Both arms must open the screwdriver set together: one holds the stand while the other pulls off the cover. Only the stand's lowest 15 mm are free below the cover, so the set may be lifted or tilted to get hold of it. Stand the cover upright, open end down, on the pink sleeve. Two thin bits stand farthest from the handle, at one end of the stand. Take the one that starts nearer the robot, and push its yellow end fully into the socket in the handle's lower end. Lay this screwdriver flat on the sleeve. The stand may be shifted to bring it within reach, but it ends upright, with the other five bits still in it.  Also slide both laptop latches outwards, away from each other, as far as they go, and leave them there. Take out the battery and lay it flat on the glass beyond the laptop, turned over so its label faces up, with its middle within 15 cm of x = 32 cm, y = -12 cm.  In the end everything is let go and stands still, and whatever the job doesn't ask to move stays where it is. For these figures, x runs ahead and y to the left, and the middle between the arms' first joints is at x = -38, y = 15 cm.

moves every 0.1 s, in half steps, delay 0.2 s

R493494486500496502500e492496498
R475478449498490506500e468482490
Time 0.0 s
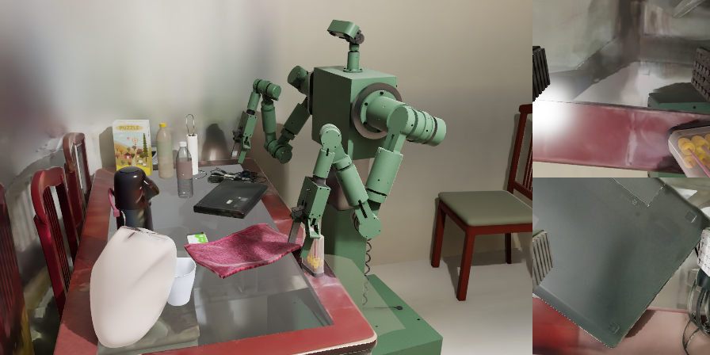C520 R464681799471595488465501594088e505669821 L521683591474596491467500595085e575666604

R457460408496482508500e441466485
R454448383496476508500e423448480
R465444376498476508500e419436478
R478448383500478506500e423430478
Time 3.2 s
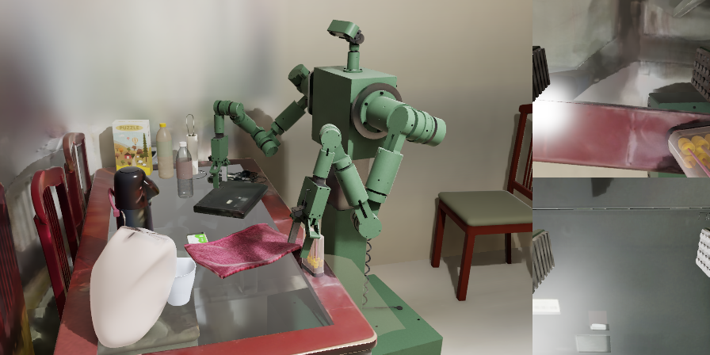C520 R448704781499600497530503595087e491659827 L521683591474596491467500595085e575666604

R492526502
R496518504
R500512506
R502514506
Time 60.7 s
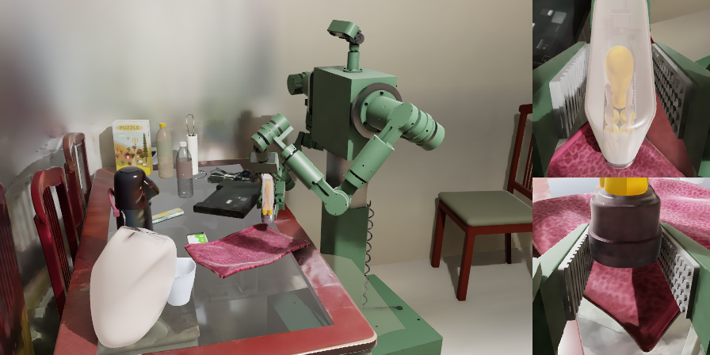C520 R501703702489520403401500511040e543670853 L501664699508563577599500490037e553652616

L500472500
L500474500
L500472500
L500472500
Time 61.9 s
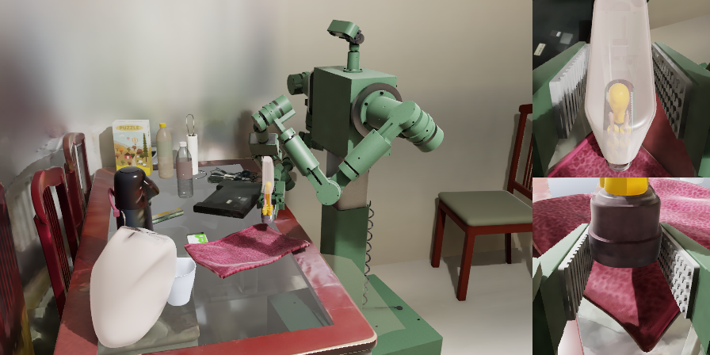C520 R501703702489520403401500511040e543670853 L501648699508563577599500490037e546644616

L500474500
L500472498
L498484498
hold
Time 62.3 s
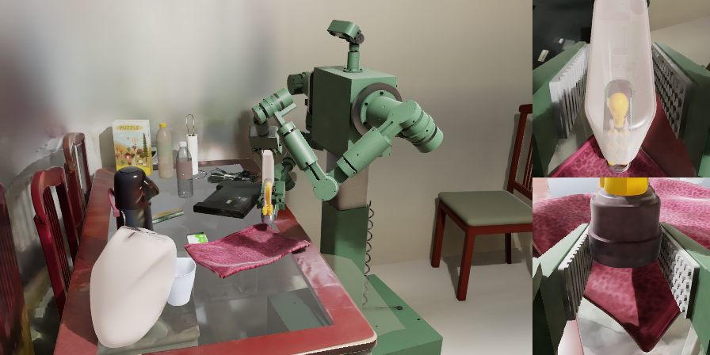C520 R501703702489520403401500511040e543670853 L501642699508563577599500490037e544640616

hold
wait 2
L503500488
L505498476
L503498474
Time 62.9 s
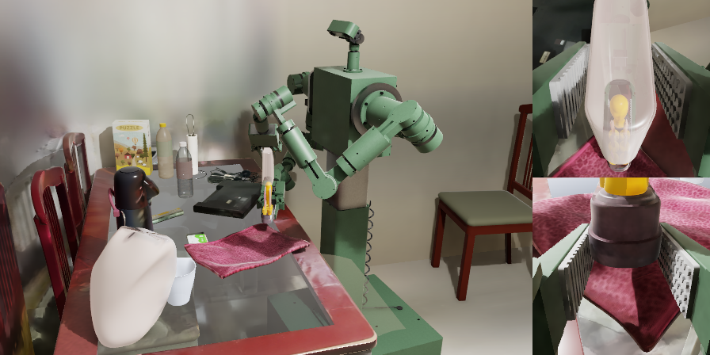C520 R501703702489520403401500511040e543670853 L501641698508563577599500490037e543639616

L503498474
L503498474
L503498476
L503498474
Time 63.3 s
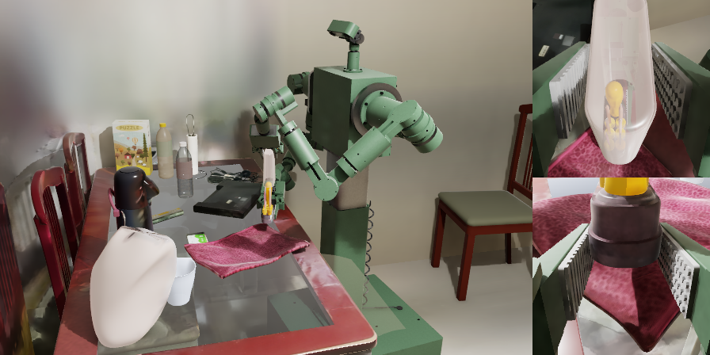C520 R501703702489520403401500511040e543670853 L502641693508563577599499490037e544640613

L503500474
L503500474
L504500472
L504502472
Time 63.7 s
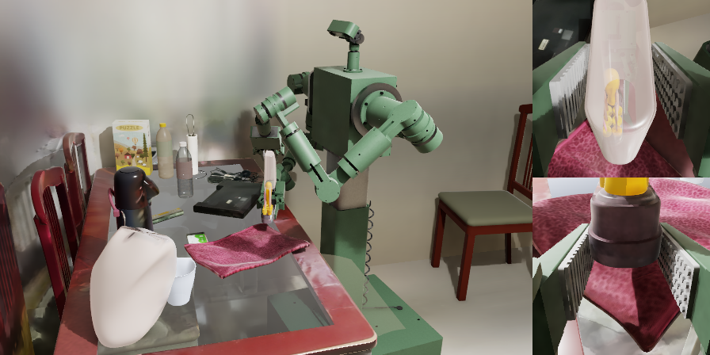C520 R501703702489520403401500511040e543670853 L503640687508563577599499490037e545640610

L504502472
L503500474
L503500478
L503506478
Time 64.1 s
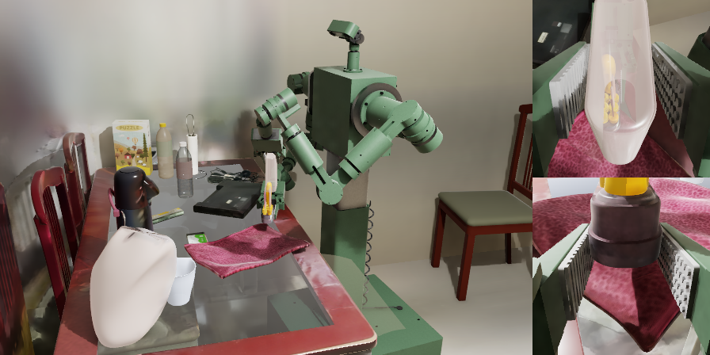C520 R501703702489520403401500511040e543670853 L504640681508563577599499490037e546640606

L503510474
L503512474
L503512476
L503510476
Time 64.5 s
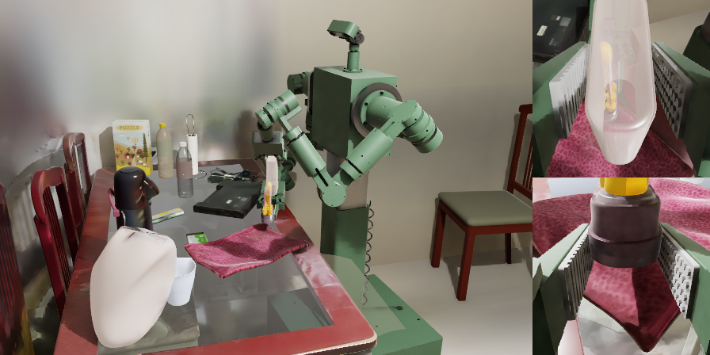C520 R501703702489520403401500511040e543670853 L504642676508563577599500490037e548640603

L503510476
L503510478
L503518484
L503524490
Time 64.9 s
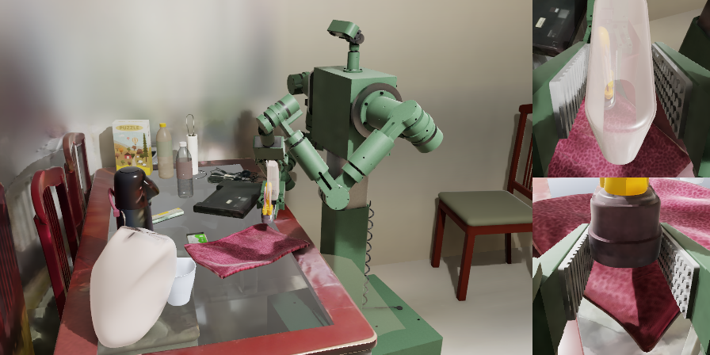C520 R501703702489520403401500511040e543670853 L505644671508563577599500490037e550642601

L502526492
L502528492
L502528492
L500526492
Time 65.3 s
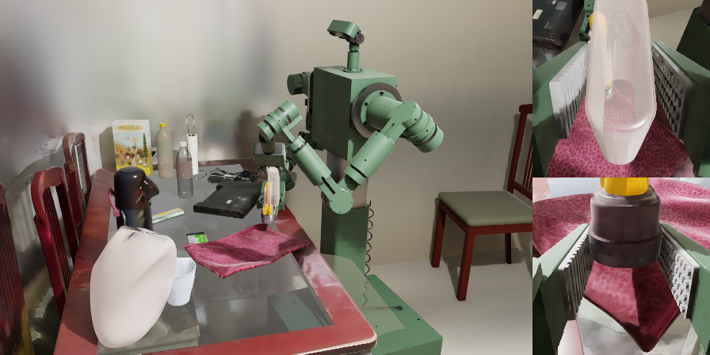C520 R501703702489520403401500511040e543670853 L506649668508563577599500490037e552644600

L500526492
L502524492
L502524496
L500526498
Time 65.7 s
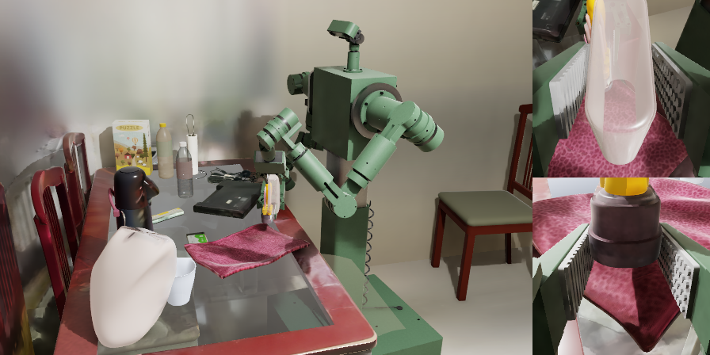C520 R501703702489520403401500511040e543670853 L506655667508563577599500490037e555647599

L500528500
L500528500
L502528500
L502530500
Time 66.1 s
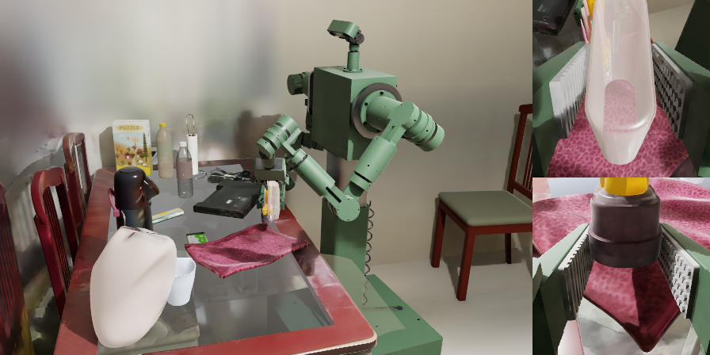C520 R501703702489520403401500511040e543670853 L506660666508563577599500490037e558650599

L500528500
L500528500
L502516500
L502516500
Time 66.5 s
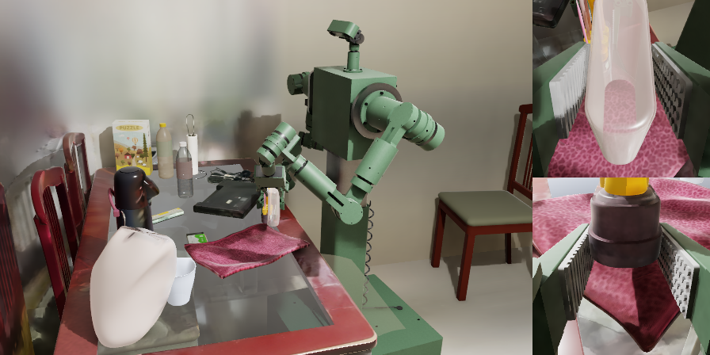C520 R501703702489520403401500511040e543670853 L506666666508563577599500490037e560653600

L500524502
L500528502
L502530502
L502528502
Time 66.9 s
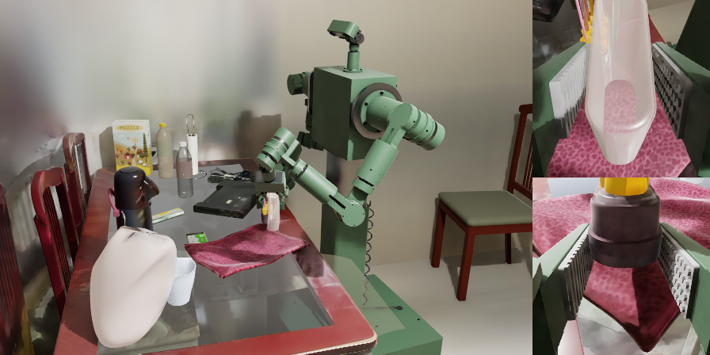C520 R501703702489520403401500511040e543670853 L506671667508563577599500490037e562655600

L500528502
L500528500
L502524500
L502524502
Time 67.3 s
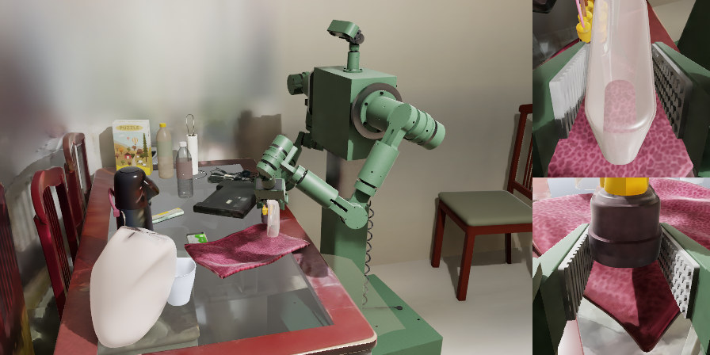C520 R501703702489520403401500511040e543670853 L506677667508563577599500490037e564657601

L500526502
L500528502
L502528500
L502528500
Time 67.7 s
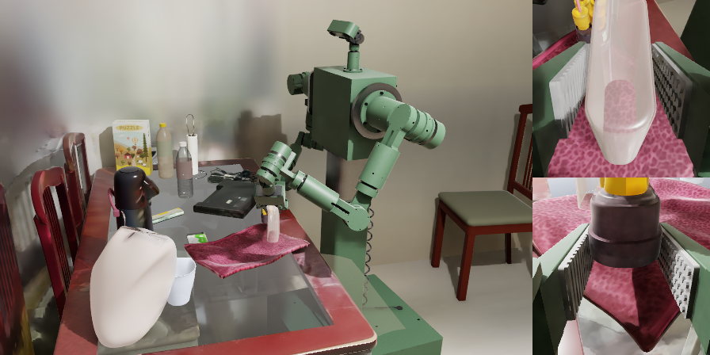C520 R501703702489520403401500511040e543670853 L506682667508563577599500490037e566658601

L500520502
L500520500
L502526500
L502516500
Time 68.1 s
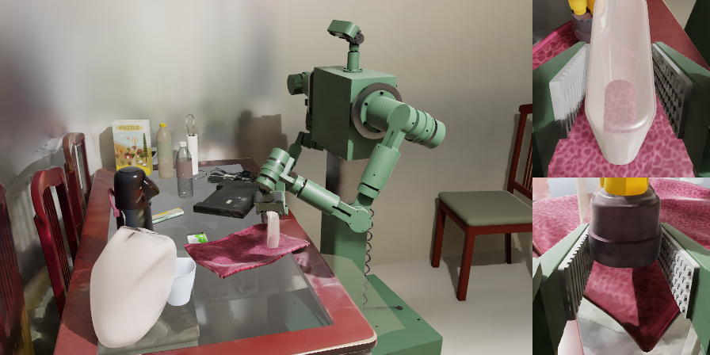C520 R501703702489520403401500511040e543670853 L506687667508563577599500490037e567660602

L502510500
L500512500
L500510500
L500508500
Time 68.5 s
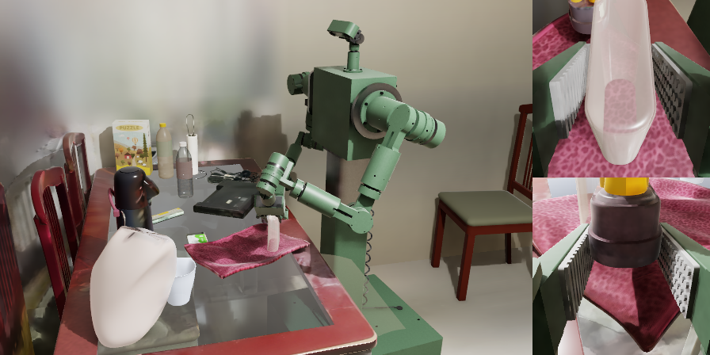C520 R501703702489520403401500511040e543670853 L506691667508563577599500490037e569661602

L502506500
L502504500
L500502500500500500518
L500500500500500500518
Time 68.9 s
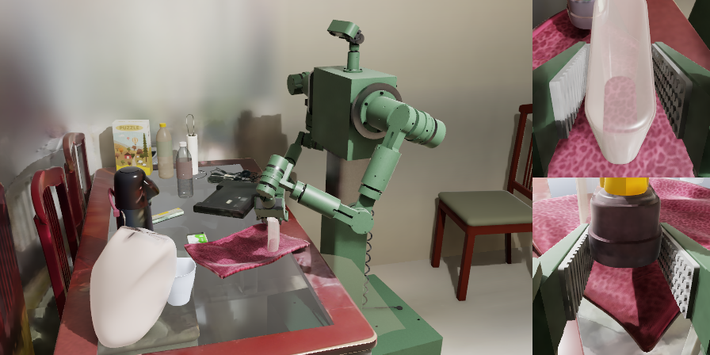C520 R501703702489520403401500511040e543670853 L506692667508563577599500490037e569661602

L500500500500500500515
L500502500500500500506
hold
hold
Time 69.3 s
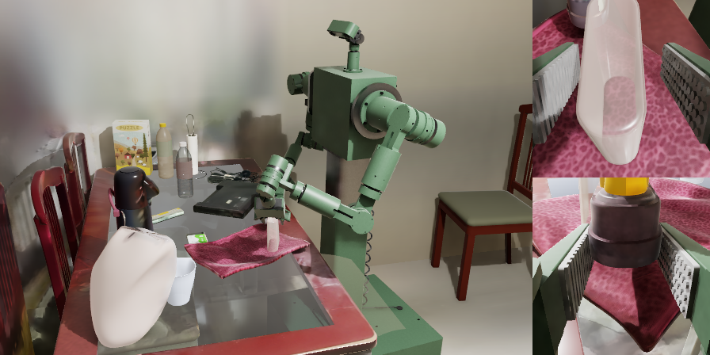C520 R501703702489520403401500511040e543670853 L506692667508563577599500490052e569661602

hold
L500496500
L500492500
L500482500
L500474500
L498484500
L498484500
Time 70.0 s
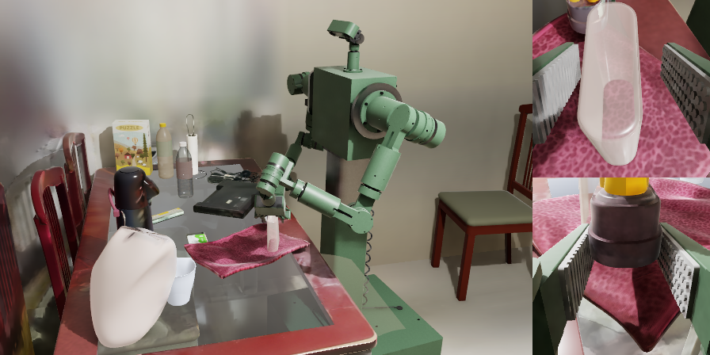C520 R501703702489520403401500511040e543670853 L506690667508563577599500490052e568661602

L500476500
L500472500
L498472500
L498472500
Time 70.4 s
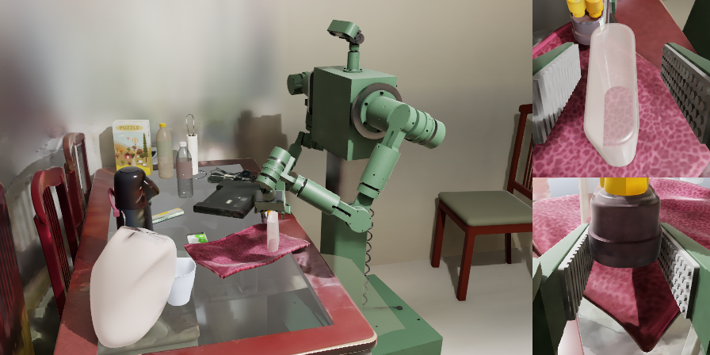C520 R501703702489520403401500511040e543670853 L506685667508563577599500490052e567659602

L498476500
L498476500
L500474500
L500474500
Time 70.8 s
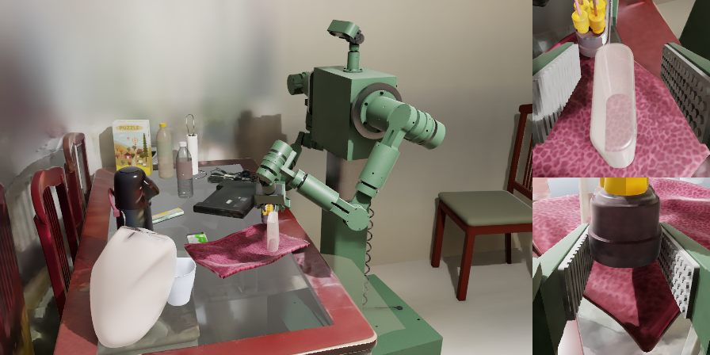C520 R501703702489520403401500511040e543670853 L506680667508563577599500490052e565658601

L500472500
L498472500
L498472500
L498480500
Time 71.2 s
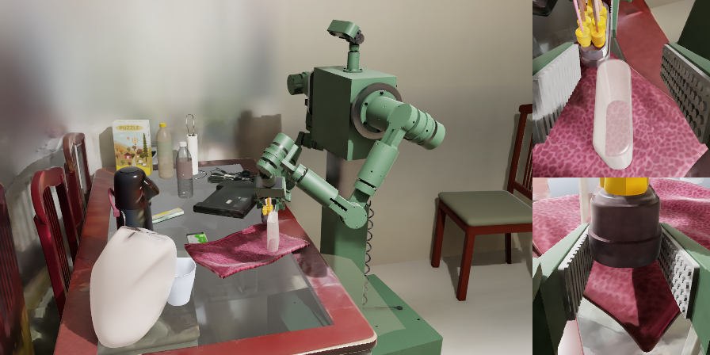C520 R501703702489520403401500511040e543670853 L506674667508563577599500490052e563656601

L498492500
hold
hold
hold
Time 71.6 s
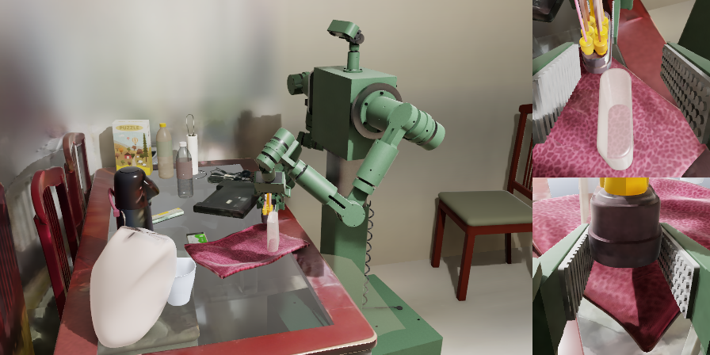C520 R501703702489520403401500511040e543670853 L506670667508563577599500490052e561654601

L500500502498500498500e496498502
L500498508492498492500e484490507
L499494516487496485500e469478514
L499492520479494479500e457468520
L497490520473492477500e449458525
L495488520467490476500e444450529
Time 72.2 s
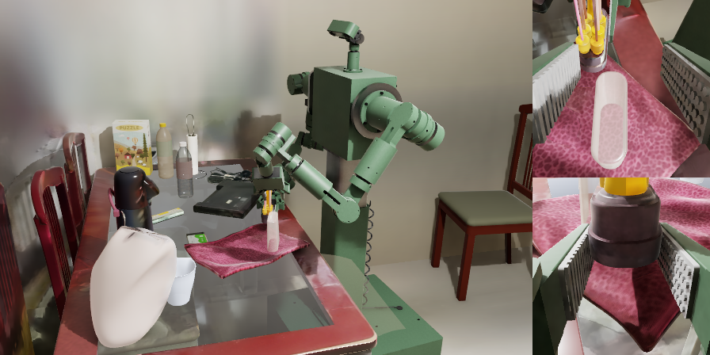C520 R501703702489520403401500511040e543670853 L506670670512568572599490493052e557651603

L493484518463486478500e444444533
L491482512461482484500e450444535
L490480505461480488500e454442534
L490480499462480490500e460444532
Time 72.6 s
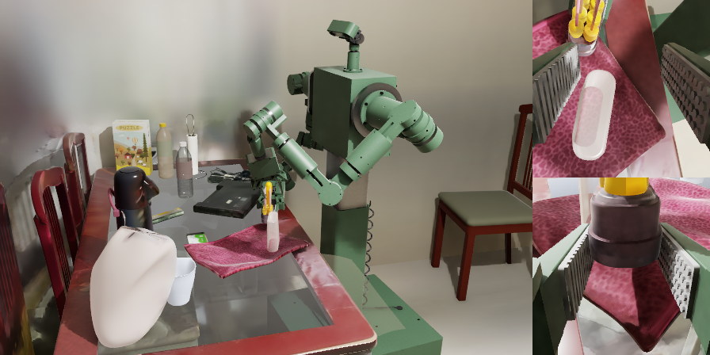C520 R501703702489520403401500511040e543670853 L505667673519582554596472508052e546640609

L490482497468482494500e468450530
L490484497476486499500e477462523
L494488498484492499500e487476513
L498494500494498500500e494488506
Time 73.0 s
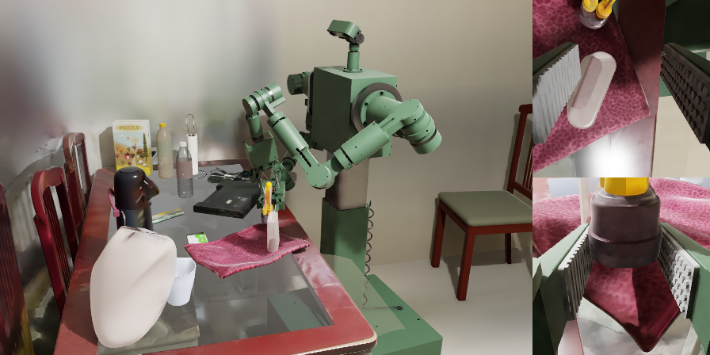C520 R501703702489520403401500511040e543670853 L503664673518592535591471529052e538630615

hold
hold
hold
hold
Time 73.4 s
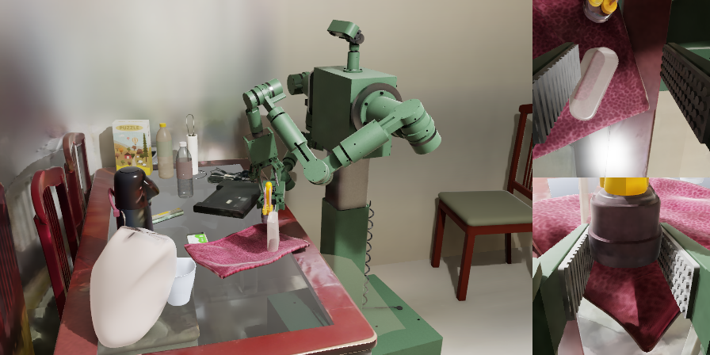C520 R501703702489520403401500511040e543670853 L503663673518593531590472533052e536627617

L500502504496498500500e498498506
L501508518488492499500e495494520
L500512534480486501500e490490538
L500514544474480505500e487484551
L499510550469478510500e489480559
L497506550471478514500e491478562
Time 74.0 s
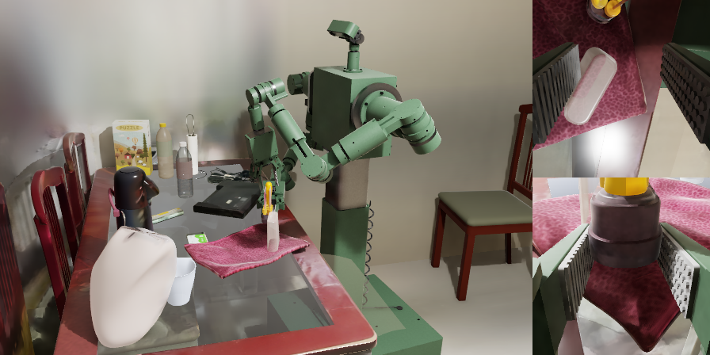C520 R501703702489520403401500511040e543670853 L502665678515597521587477543052e535625623

L496502544477480515500e493480556
L496498536483484513500e496482546
L497496522489490509500e498488528
L499498510496496504500e499494510
